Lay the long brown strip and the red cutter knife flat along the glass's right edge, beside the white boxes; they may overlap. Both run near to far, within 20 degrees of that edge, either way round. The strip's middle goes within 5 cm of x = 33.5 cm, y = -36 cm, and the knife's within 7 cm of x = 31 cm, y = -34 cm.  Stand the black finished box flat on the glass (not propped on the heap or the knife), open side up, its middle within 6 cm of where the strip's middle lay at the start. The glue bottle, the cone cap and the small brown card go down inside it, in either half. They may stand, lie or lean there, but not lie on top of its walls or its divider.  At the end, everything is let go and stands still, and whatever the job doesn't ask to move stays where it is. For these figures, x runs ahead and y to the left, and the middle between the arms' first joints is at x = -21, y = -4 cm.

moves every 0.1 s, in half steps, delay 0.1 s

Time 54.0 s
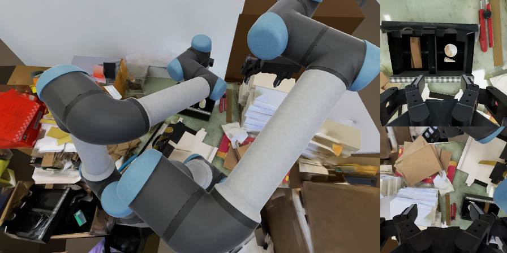C562 R560628359500600499401500512085 L512698403500600500596500471065

L425454431500500500514
L455472458501500498511
L481486482
hold
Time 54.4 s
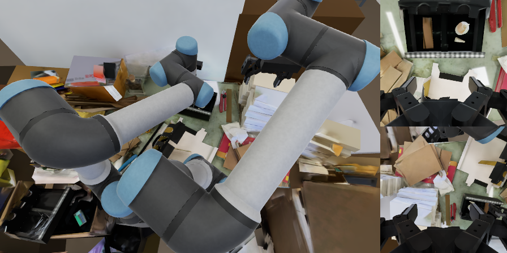C562 R560628359500600499401500512085 L500691393500600500596500471085

hold
hold
hold
hold
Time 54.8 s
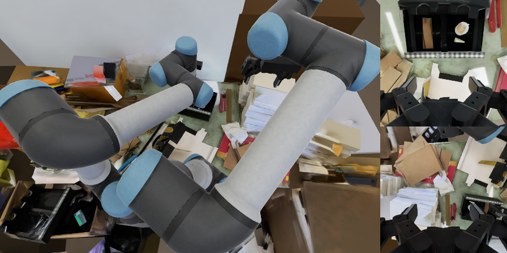C562 R560628359500600499401500512085 L500691393500600500596500471085

hold
hold
hold
hold
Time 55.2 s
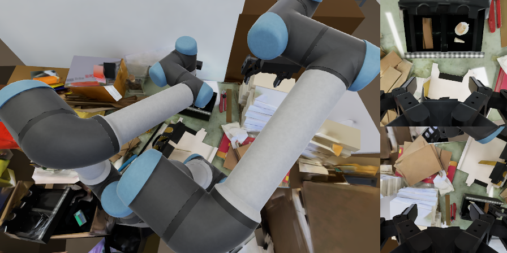C562 R560628359500600499401500512085 L500691393500600500596500471085

hold
hold
hold
hold
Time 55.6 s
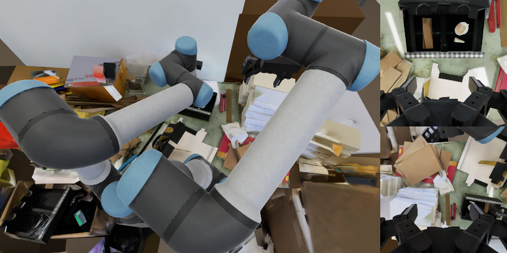C562 R560628359500600499401500512085 L500691393500600500596500471085

done
